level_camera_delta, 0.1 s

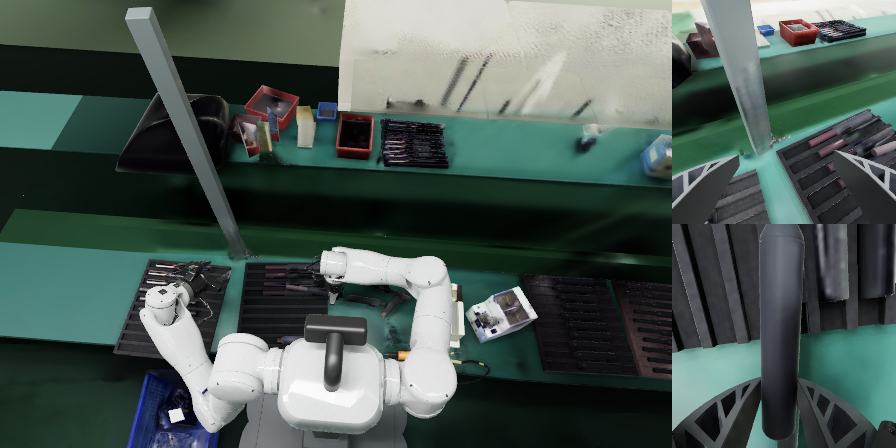R 35 1355 526, 0 100 -1, 13 1 99, 26. L -370 1188 547, 37 57 74, 90 -1 -44, 90. Camera 1423, 2 85 52, 100 -2 0

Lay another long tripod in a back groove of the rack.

R493499499500498500474
